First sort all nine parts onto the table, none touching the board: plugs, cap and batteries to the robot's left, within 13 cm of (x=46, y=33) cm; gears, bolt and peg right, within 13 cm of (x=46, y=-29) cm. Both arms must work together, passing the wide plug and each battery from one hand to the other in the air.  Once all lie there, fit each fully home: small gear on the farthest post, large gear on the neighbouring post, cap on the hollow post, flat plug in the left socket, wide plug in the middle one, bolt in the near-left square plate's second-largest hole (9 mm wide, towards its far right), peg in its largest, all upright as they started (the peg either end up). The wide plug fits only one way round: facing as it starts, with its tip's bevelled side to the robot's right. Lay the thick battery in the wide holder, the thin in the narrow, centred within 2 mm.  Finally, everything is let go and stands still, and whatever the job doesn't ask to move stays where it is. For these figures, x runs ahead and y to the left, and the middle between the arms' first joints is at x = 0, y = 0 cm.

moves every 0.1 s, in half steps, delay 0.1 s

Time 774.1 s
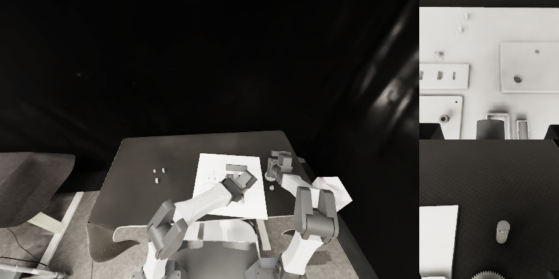C546 R585708384510565576599502486038 L525694347507575566599500489029

R531452541519508493500 L519534505
R529450540519508493500 L517532505
R529450538519508493500 L517534505
R524450534517508493500 L517538505
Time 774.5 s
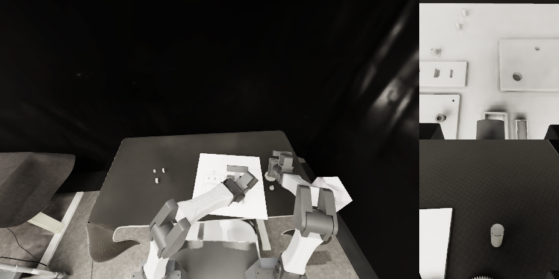C546 R586708385511564576599502485038 L525695347506575566599501490029

R522450535517508493500 L517538505
R522450533517508493500 L517540505
R522450533517508493500 L517544505
R519454529515506493500 L517544505
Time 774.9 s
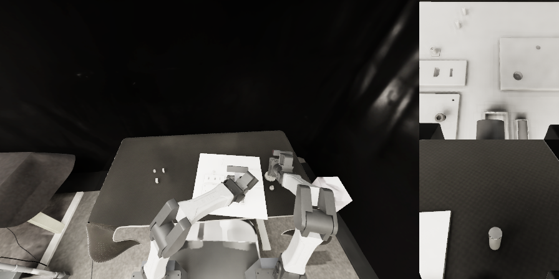C546 R586707386512563577599501484038 L525696347506575565599501490029

R513466518511504496500 L517542507
R509482507506502499500 L519536507
R504492499 L519532507
R500494498 L519532507
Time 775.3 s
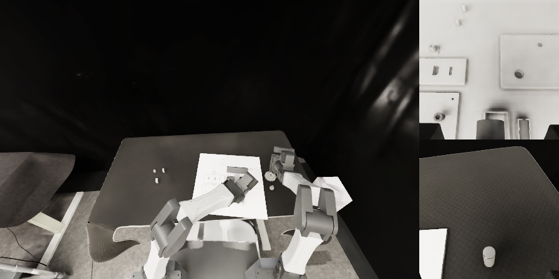C546 R589703389515558580598500482038 L525698347506576565599501490029

R498494498 L517532507
R496496499 L515528506
R496494499 L511514506
R496496499 L510500509505500495490
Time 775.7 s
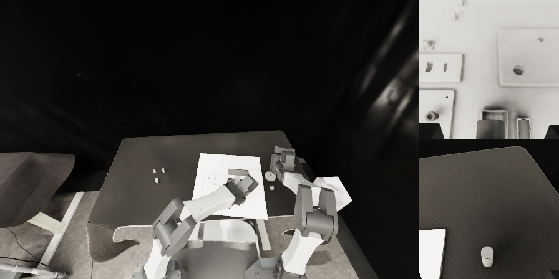C546 R589703389515558580598500482038 L526702347505576565599502490029

R496494499 L508490509505500495490
R496496499 L503494504
R496496499 L498494500
R498496498 L498496498
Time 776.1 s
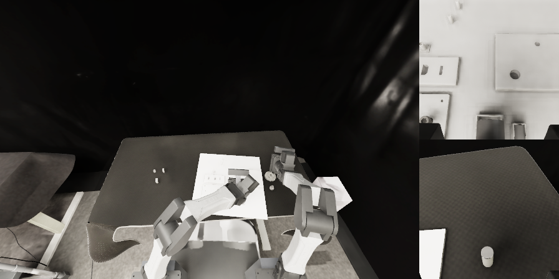C546 R589703389515558580598500482038 L527702348507574567600500490029

R498496498 L498496498
R498496498 L498496498
L498496498
L498496498
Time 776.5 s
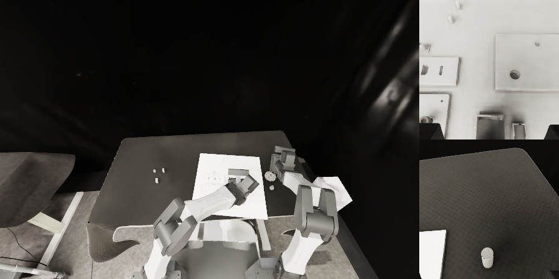C546 R589702389515557580598500482038 L527702348507574567600500490029

R498504498 L498496498
R498504498 L498496498
R500504498 L498496498
R500504498 L498496498
R500504500 L498500498
R501504504 L499504496
R502506512 L499508496
R501508520 L500510498
R503512532 L500510498
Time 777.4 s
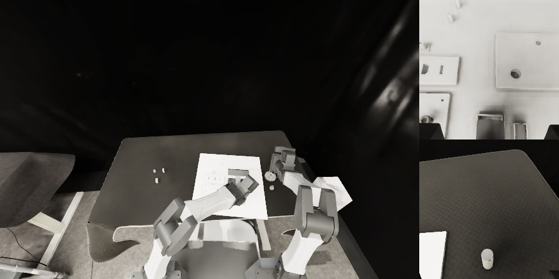C546 R589701390515557581598500482038 L527703348506574566600500490029

R504526538 L502508500
R506542537492500501500 L505510503
R506554534492500501500 L507508507
R505558528492500501500 L508508509
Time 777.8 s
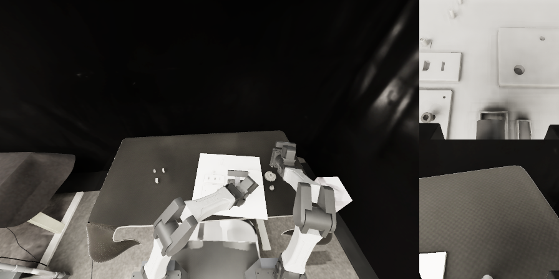C546 R590698398516553583598500482038 L526704347506575566600501490029

R504554524494500501500 L506512511
R503552520494500501500 L506514511
R503550516 L504518511
R502542514 L504516511
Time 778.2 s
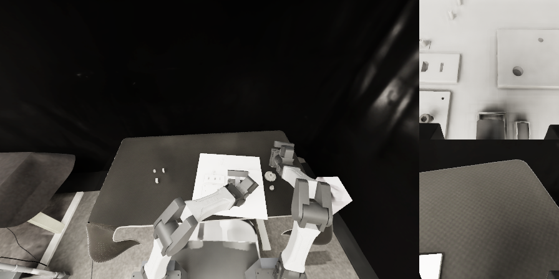C546 R591702399515555582598500482038 L527704348506574566600500490029

R502542512 L502516512
R502540512498500500500 L502516512
R500540512 L502516512
R502544510 L504516511
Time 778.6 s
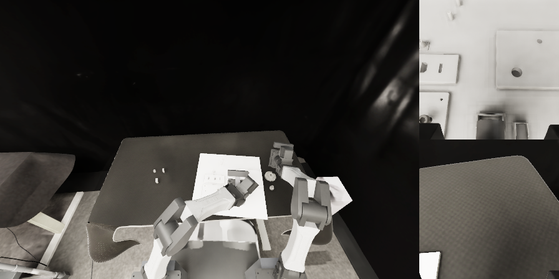C546 R591704399515556581598500482038 L527704348507574567600500490029

R499544508496500501500 L504516513
R499542508 L503516516
R499542506 L503516516
R499538508 L503516516
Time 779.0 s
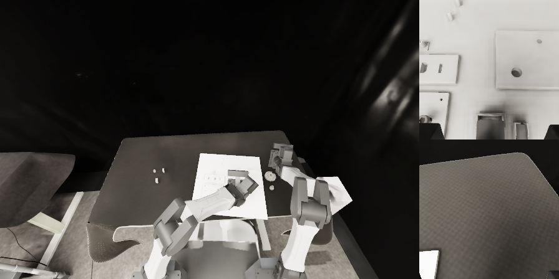C546 R591706399515557581598500482038 L527704348507574567600500490029

R499536508 L503516516
R499536508 L503516516
R499536508 L505516515
R499534508 L502514514
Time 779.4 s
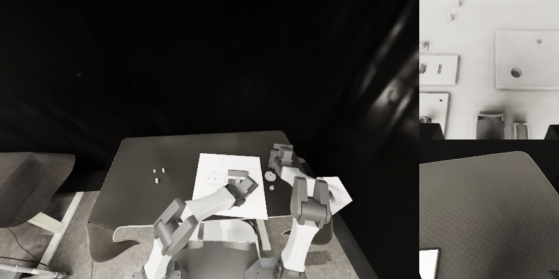C546 R591706399515557581598500482038 L527705348507574567599500490029

R499530506 L504508510
R499514504 L503506508
R499498506 L505502503
R499492506 L502494500
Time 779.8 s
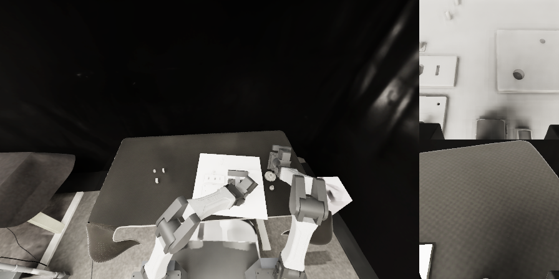C546 R591711400515559580598500482038 L527707350506574567599500490029

R499494504 L502490500
R498496500 L502492500
L502492500
L502492500
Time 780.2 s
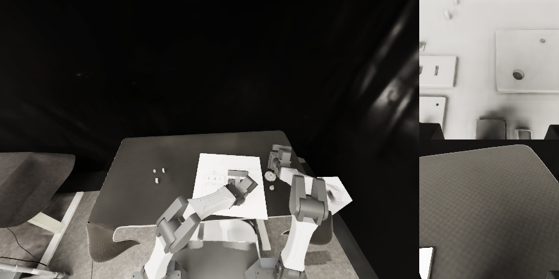C546 R591711400515557580598500482038 L527707350507574567599500490029

L500494498
L500494500
L500494498
L500494498
L500496498
R500498500500500500484 L500500500504500501490
R500498502500500500484 L502504500508500501490
R500498502500500500487 L502504500512500500490
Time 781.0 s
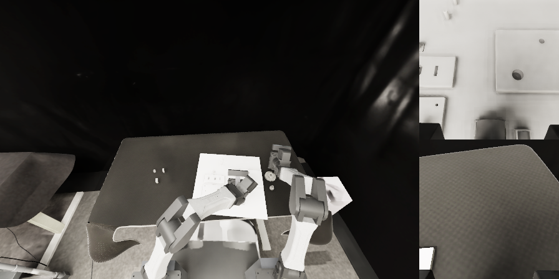C546 R591711400515557580598500482022 L527707350507574567599500490029

L502506498516498499490
R500500500500500500482 L498506500520498499490
R500500500500500500486 L498500502522498498490
R500500500500500500488 L500498502522498498490
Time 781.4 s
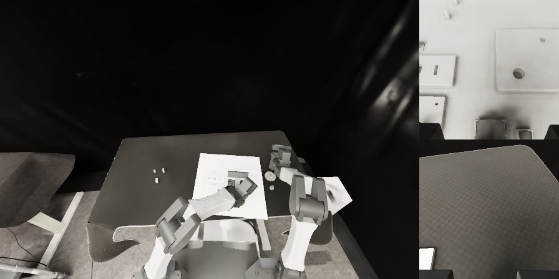C546 R591711400515557581598500482013 L527708350507572569599500490029

R500500500500500500488 L498498502522498498490
R500500500500500500488 L498500502518498499490
L498500502514498498490
L498500502512498498490
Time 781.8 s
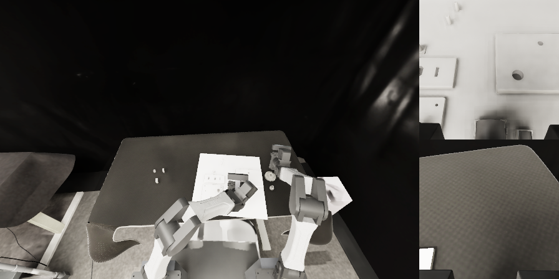C546 R591711400515557581598500482013 L527708350508568573599500489029

L498500502510498498490
L498500502510498500490
L498500502510498500490
L500498500510498500519
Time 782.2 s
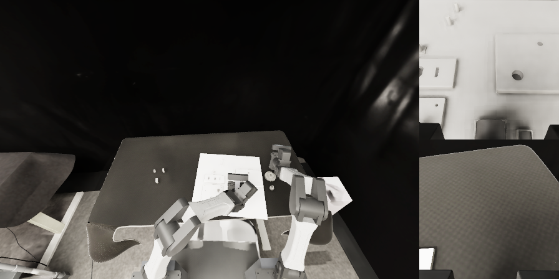C546 R591711400515557581598500482013 L527708350508567574599500489029

L502494500508498499519
R500496500 L502490500506498499519
R500492500 L500486498
R500480500 L499486494
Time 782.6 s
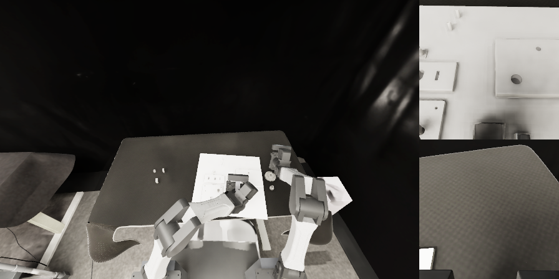C546 R591711400515557581598500482013 L528708351508565576600500490049

R500470498 L499482494
R499454496 L499470492
R496440490 L499460492
R485426482496498501490 L495444493
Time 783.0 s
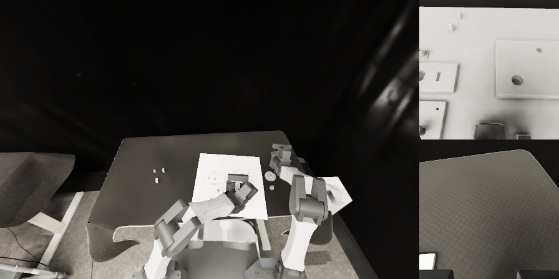C546 R591708402515557581598500482013 L528707351507564576600500491048

R476416476498494500490 L493432493
R454422465496488501490 L475428494498498502500
R437436454494484501490 L455432496
R450462458492486499490 L456454493497498507500
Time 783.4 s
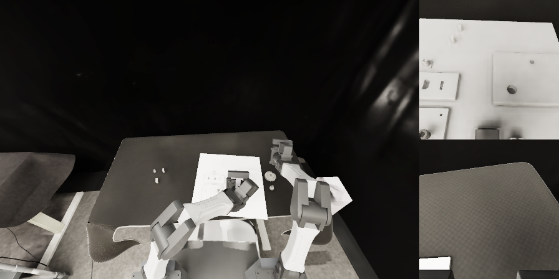C546 R587697400513556582599500484013 L528699351509562578600497490048

R443482449488484500490 L442470496495496507485
R436502436484480501490 L426488496493496509485
R428512425480478501490 L414498494492494512495
R418512421482474499490 L404502496492494512507
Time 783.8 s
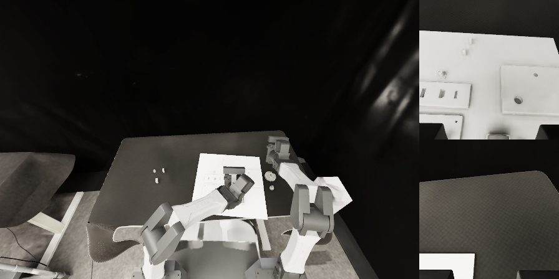C546 R576691396506557582600501492013 L520692353507560579600497493035

R416508425484474499490 L406502498493496507500
R418508425483472497490 L404504496493498507500
R443510437485478496490 L433504497494500503500
R444512434485478496490 L441498502496500499500
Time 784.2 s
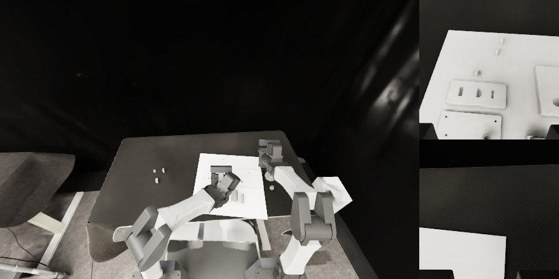C546 R564690390497559581600501503013 L506692354500561579600501498034

R442514431485478496490 L441496502497502496500
R428516423483474495490 L425498503498500498500
R442514433485478496490 L441498502
R444514434487478496490 L444498503499502496500
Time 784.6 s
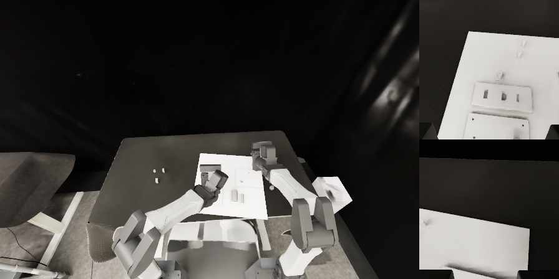C546 R554689384489562578599501513013 L494691355497561579600502502034

R446516430487478494490 L442500504499502496500
R434518424485476492490 L425502503
R446518434487478494490 L444500503
R450518433486480492490 L448500503498504498500
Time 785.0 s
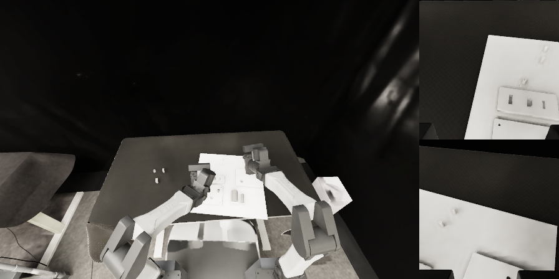C546 R540689378480563575597501525013 L480690357493560580600502507034

R452522431486480492490 L446502503497504496500
R444522424485478492490 L429506502498502498500
R454520435486482492490 L443506500
R459522436486482492490 L445506501498504498500
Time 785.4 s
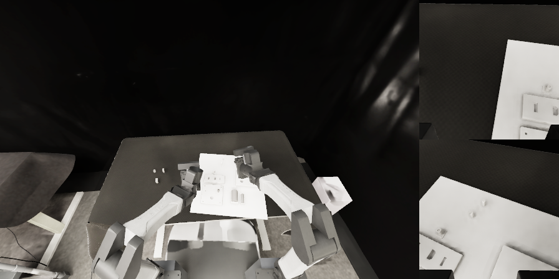C546 R529689371473566570594501535013 L469690359490559580599502510034

R458524434486482490490 L446506503499504496500
R447524428486480490490 L428510504
R463522437488484492490 L445508501497502496500
R468522441488486492490 L452508502500504498500
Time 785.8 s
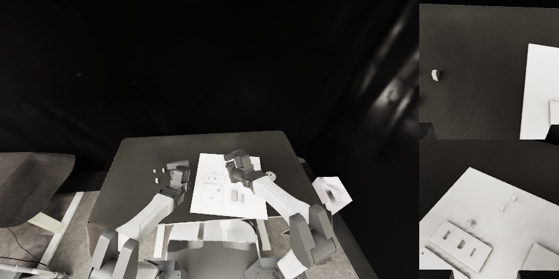C546 R520690366467568566590501544013 L459690360488559580599502513034

R470524440490486490490 L452510504500506498500
R461526436488484490490 L438514504499506496500
R452532431488482490490 L422516505500502498500
R454536435488484488490 L426518507500504498500
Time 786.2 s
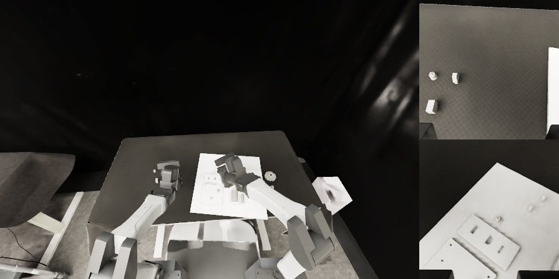C546 R508691359460569560584501554013 L445691362485558580598502517034

R469538447488490488490 L444518505499506496500
R475546451488492488490 L446524507499506496500
R481552459488494488490 L445534509499506496500
R490554467488496488490 L458538505497506496500
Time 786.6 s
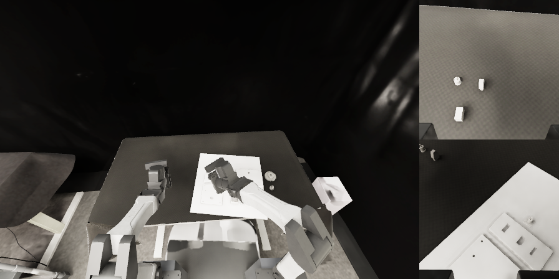C546 R500692352455570556579501561013 L433692364482556581598502520034

R495556470490496488490 L464548504495508497500
R500552476492498489490 L474550502495508497500
R503548479492500489490 L476548502495508495500
R505552483494500491490 L478546502495506495500
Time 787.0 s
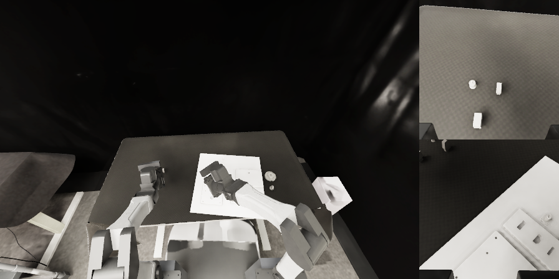C546 R496695349455572552577502564013 L426695365481555581598502521034

R510552488494502491490 L484540501495506495500
R513550492494502491490 L488538500495506495500
R513544494497504492490 L495536497493506495500
R513544494497504494490 L497536496493506495500
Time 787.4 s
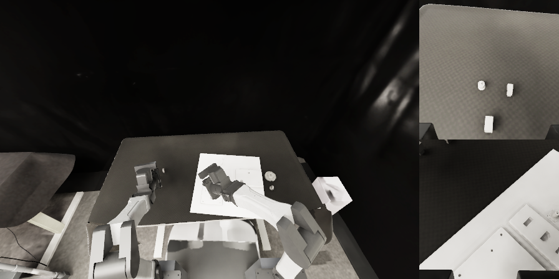C546 R495698348455574551576502565013 L421697366481554582598502522034

R513546494497502494490 L499536494493506495500
R515544493497502494490 L501534494493506495500
R513544494497502494490 L503534491491506495500
R515544493497502494490 L507532491491506495500
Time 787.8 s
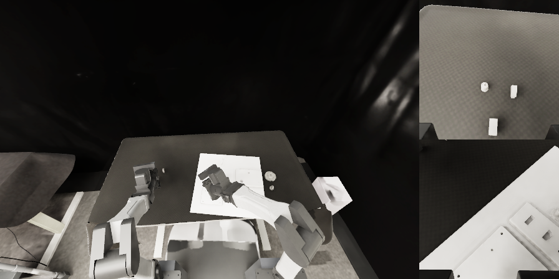C546 R495700348455574551576502565013 L420698366480554582598502522034

R513542494497502494490 L509532490491506493500
R515540493497502492490 L509532490491504493500
R515536493497502492490 L509532490491504493500
R515532493497502494490 L507528491491504495500
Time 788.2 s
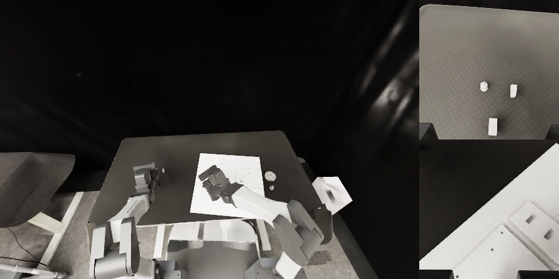C546 R495702348455574551576502565013 L420700366482555582598502520034

R515532493499502494490 L505518491495502497500
R515532493497502494490 L503508495
R515528493497502492490 L502504498
R508516499
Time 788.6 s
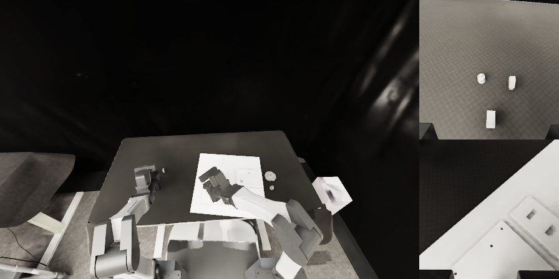C546 R496705347457575550576501564013 L421702365484557580598501519034

R506506501
R502500500
hold
hold
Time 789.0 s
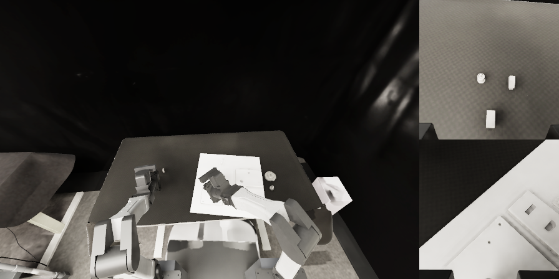C546 R497706347458576550577500564013 L421702365484557580598501519034

R500502500 L501498506500502500500
R500506500 L500498510
R500508500 L499498520502504500500
R500508500 L497494531504506501500
R498508500 L493488544506506501500
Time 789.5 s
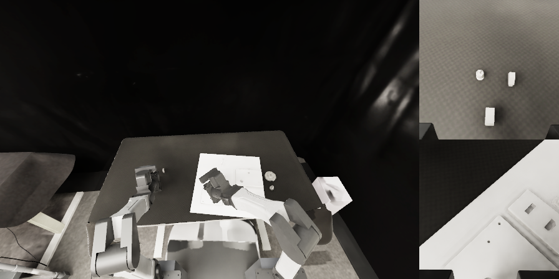C546 R497707347458576550577500564013 L421706365485560579598500518034

R498510500 L489480557511506502500
R498510502 L488478561513506504500
R496510503 L488480559513506504500
R496512503 L490488546511504504500
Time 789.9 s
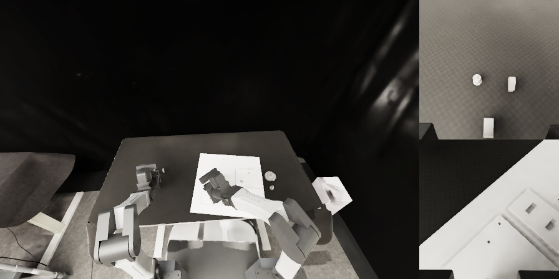C546 R497707348458575551577500564013 L420707370487560579599500516034

R496514503 L491490540511504504500
R498514502 L493492530509502503500
R500516500 L493492528509502503500
R502516498 L492488526509502503500
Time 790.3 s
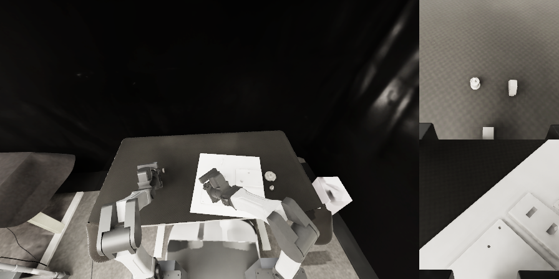C546 R496708349457574552577500564013 L420710372488560579599500515034

R502514498 L494488523509502503500
R502512498 L493490521509502503500
R502510498 L495490519507502503500
R500510500 L495490517507500503500
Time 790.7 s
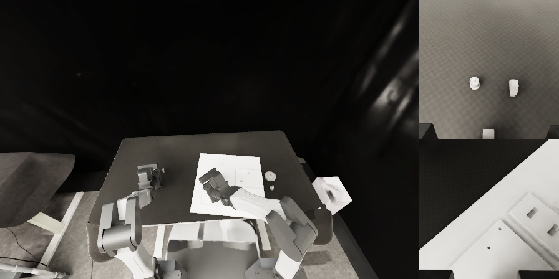C546 R496709349457574552577500564013 L420712373488559580599500515034

R500510500 L496488515505500503500
R498510502 L494486515507500503500
R498508502 L494486515505500503500
R498508502 L496486515505500503500
R498508502 L496488513
R498508502 L496486513
R498508502 L496486513
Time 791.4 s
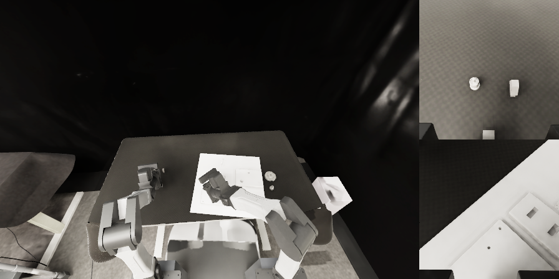C546 R496709349457574552577500564013 L419712373488559580599500515034

R498508502 L496488511
R498508502 L497494507
R498508502
R498508502
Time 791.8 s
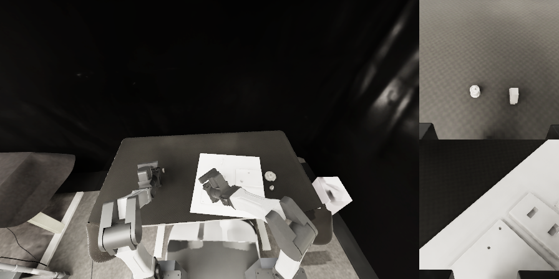C546 R496709349457574551577500564013 L419710375488557581599500515034

R498508502
R498508502
R498506502
R498508502
R502506498503500504490 L500500500500500500482
R505502495509500507490 L500498500500500500482
R505504495514500512490 L500498502500500500486
R505504493516500513490
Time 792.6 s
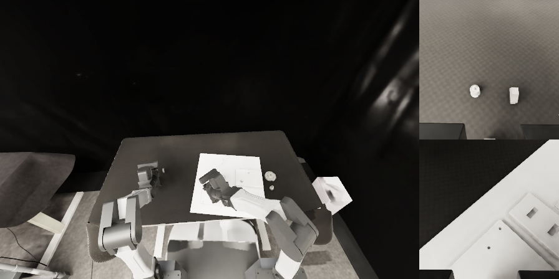C546 R496709349456572553577500564013 L419710375488557581599501515013

R505504493516500513490 L500498500500500500485
R505504493516500513490 L500500500500500500489
R505502495516500513490 L502500500500500500490
R505502493516500513490 L500500500500500500490
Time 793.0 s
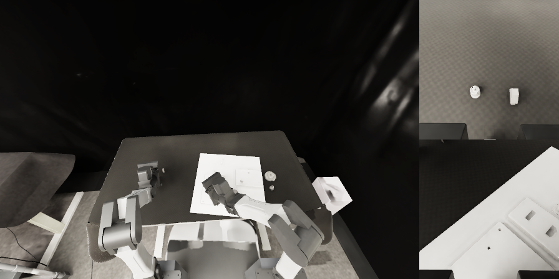C546 R496709349451563560577500564013 L419710375488557581599501515010

R505504495512500510490 L500500500500500500490
R505504495505500505490
R505504495
R505504495
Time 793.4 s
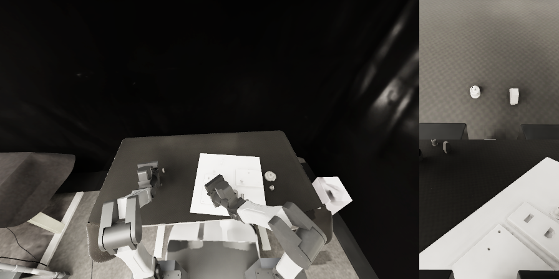C546 R496709348448557563577500564013 L419710375488557581599501515010

R505504495
R505504495
R503504495
R503504495
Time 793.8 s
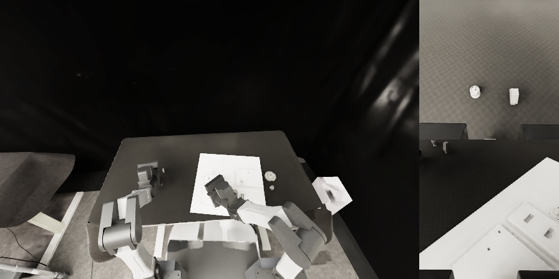C546 R496709348448557563577500564013 L419710375488557581599501515010

R505504495
R505504495
R503504495
R505504495
R503504495
R503504495
R505504495
R500494500498500498519 L500496500
R495482505500500498519 L502492500
R495478505498500498519 L500480500
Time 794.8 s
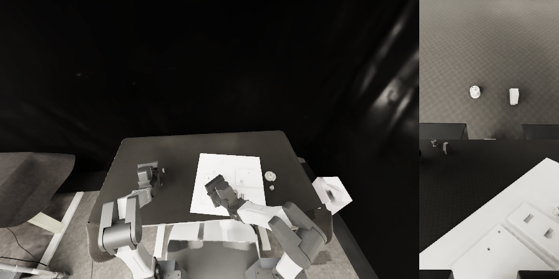C546 R496709348448557564577500564023 L419710375488557581599501515010

R495472505 L500468498
R493464507 L501452496
R490458510 L505440491
R490446512 L516426489
